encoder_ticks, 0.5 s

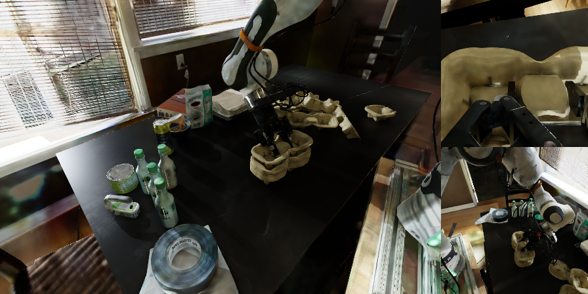R joints -4 41 -11 -108 11 100 0, 392 -87 95, -69 26 -68, 36 93 -2, 58. Camera 199 506 540, 50 -64 -58, -80 -59 -4
1999,2512,1919,820,2169,3184,2050,58

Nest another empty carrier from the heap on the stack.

1992,2536,1929,823,2182,3212,2042,18
